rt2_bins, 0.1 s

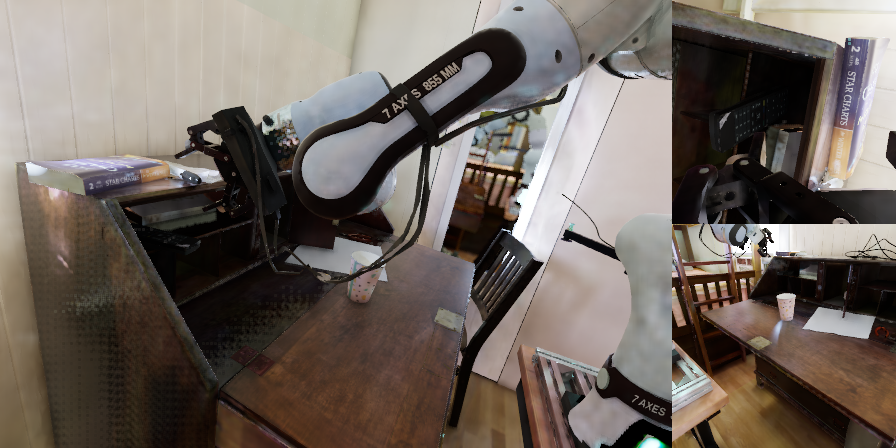R 757 187 283, 84 13 -53, 51 15 85, 88. Camera 353 587 434, 32 -89 -33, -91 -39 16

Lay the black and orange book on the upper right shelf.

0 130 130 128 130 126 126 0
